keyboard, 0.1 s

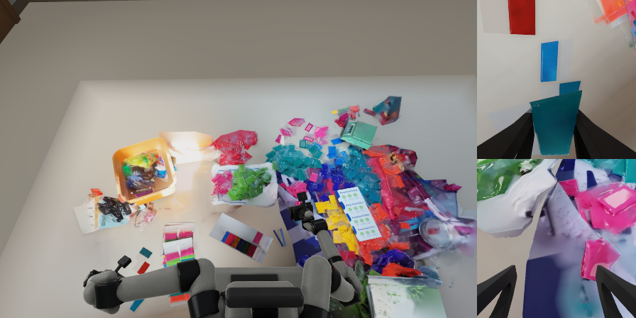R 277 1359 595, -27 68 68, 95 9 28, 70. L -526 1352 220, 28 96 1, 86 -25 -45, 32. Camera 1465, -1 83 55, 100 2 0

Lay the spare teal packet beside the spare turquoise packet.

R> d8 f6 w4 k1 e3 l1 L> a10 f7 s7 j2 x4
